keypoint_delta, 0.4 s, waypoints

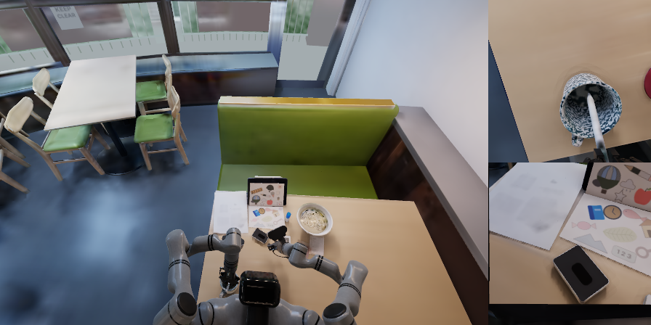R 188 1223 452, -18 88 44, 92 -1 39, 34. L -42 1137 233, -8 96 -27, 96 0 -27, 10. Camera 1288, 2 76 65, 100 -2 0

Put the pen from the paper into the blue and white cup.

R494503503494498503503499505 L502524500490499503509499497
